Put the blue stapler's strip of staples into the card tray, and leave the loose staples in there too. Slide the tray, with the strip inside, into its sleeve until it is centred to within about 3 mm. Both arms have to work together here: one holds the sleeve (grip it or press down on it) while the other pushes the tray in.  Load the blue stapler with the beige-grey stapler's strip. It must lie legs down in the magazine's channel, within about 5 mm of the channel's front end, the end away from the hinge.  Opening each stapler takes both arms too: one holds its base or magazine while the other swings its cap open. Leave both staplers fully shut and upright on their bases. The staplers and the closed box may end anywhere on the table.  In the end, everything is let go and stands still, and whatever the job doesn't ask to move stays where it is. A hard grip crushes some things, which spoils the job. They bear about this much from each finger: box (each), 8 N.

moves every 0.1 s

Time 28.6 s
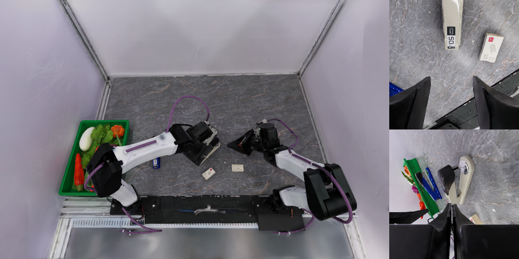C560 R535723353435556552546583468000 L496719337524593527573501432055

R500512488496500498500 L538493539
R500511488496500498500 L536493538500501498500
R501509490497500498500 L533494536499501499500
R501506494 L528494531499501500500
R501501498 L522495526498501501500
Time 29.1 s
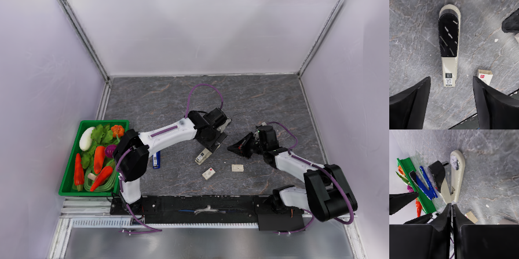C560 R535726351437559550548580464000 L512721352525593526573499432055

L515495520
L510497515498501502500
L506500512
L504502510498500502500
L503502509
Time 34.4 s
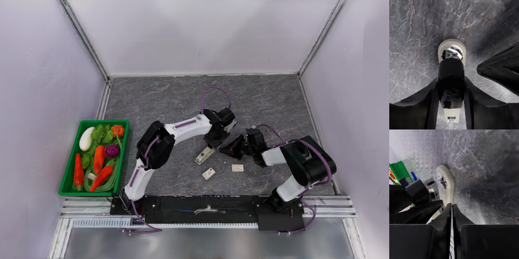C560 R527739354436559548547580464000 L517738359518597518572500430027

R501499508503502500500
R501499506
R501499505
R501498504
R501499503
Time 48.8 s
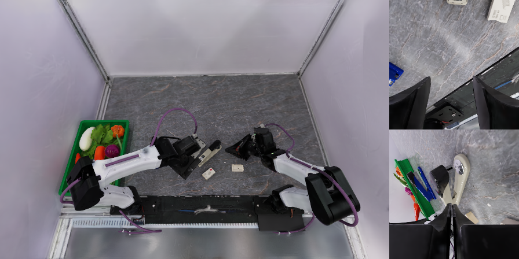C560 R533726349439560552549580464000 L484721325521595524573501432055

R515503485496505498500 L541494536502504496500
R513506489496505498500 L541495536501504497500
R510507494496504498500 L540496536501504498500
R508510496496504498500 L539496535501503498500
R507510497496503498500 L538497535500503498500
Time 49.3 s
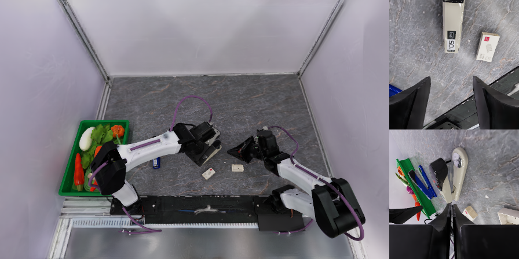C560 R534725346440560553548580463000 L499720337523594524572500431055

R507510498496503498500 L536498534500503499500
R506508498497502498500 L534498533500503499500
R505507499497502498500 L530500530499504500500
R504506499 L525501526499504501500
R502503499 L521502523498503502500
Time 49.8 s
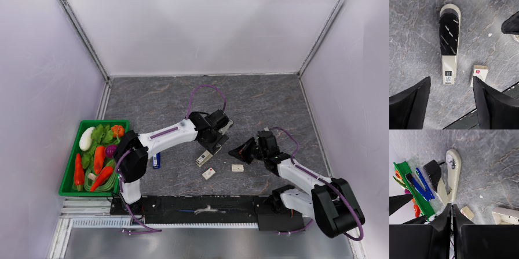C560 R536727345442563552548578460000 L513719349526593525571499429055

R501502500 L515502518498503502500
L510506513498502503500
L505509510498502503500
L504511509498502503500
L504511509498502502500
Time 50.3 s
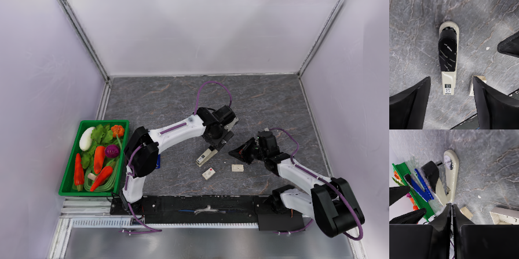C560 R536728345443563552548577459000 L518720353525594523570499429055

L504510509498502502500
L504509509
L504508509
L503508508
L502506507
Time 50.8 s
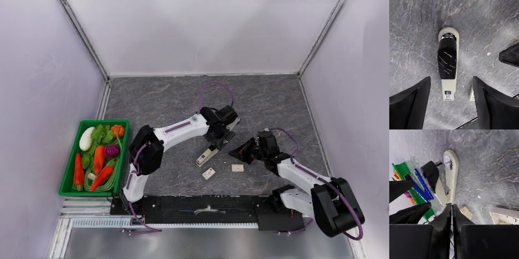C560 R536728345443564552548577459000 L519723354523595522570500428055

L501504507
L500503506
L500502506
L500502506
L500502506
L500503505
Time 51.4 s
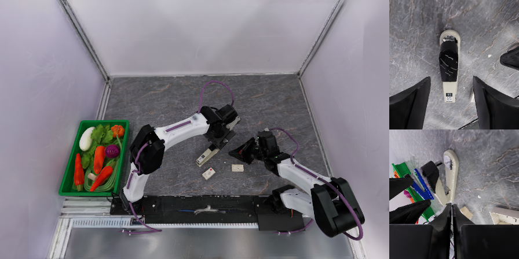C560 R536728345443564552548577459000 L520724355523595522569500428055

L499503502
hold
hold
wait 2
L500511499499500502500
L499522499498500503500
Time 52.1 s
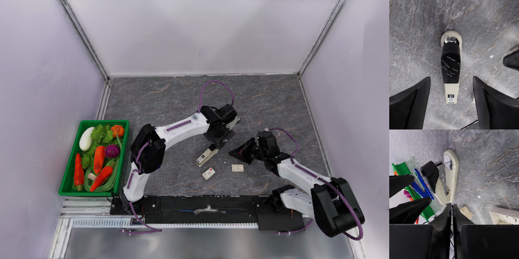C560 R536728345443564552548577459000 L519725356523595521569499427055

L499533499497500504500
L498539499497500504500
L498534499497500503500
L497526498498500503500
L498515500
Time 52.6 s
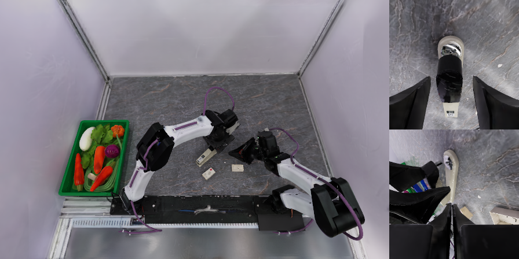C560 R536728345443564552548577459000 L519735355518597517569500427055

L498509500
L498506500500499500483
L498506500500499500483
L497507499500499500487
L497507499
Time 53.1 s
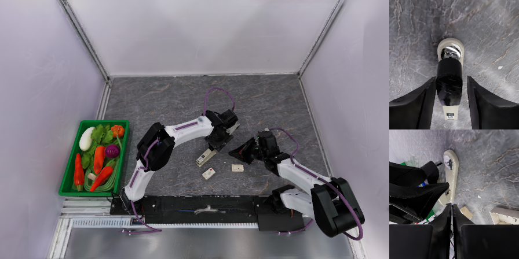C560 R536728345443564552548577459000 L519736355518597517569500427039

L497506499
L499502500
hold
R494509506 L500499501500500500461
R490517510501500501500 L499499500500500500461
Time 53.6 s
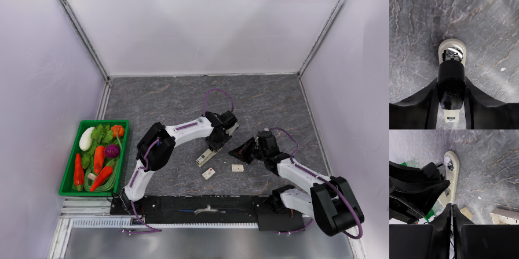C560 R536729346443564552548577458000 L519737355518597517569500427027

R489519511 L499499500500500500474
R489516510503500502500 L499499499500500500473
R489509510505500502500 L499499499500500500473
R490508509504500502500
R492509506
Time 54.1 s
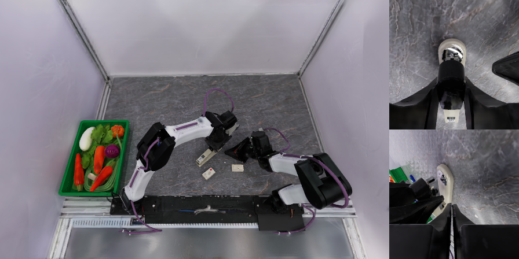C560 R532736350443564551548577458000 L519737355518597517569500427027

R493507505
R494506504
R494506502
R495507502 L500498500
R496507501 L500498500
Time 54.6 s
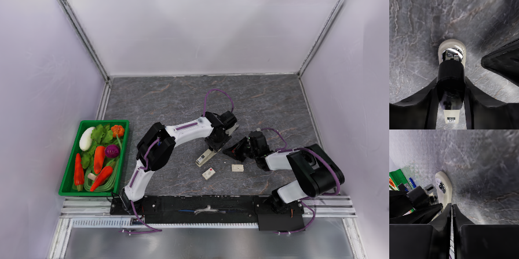C560 R531739352442563552548578459000 L518738355518597517569500427027

R497505500 L500498500
R498503499 L500498500
R498501498 L500498500
R498501497 L500498500
R499502496 L500498500
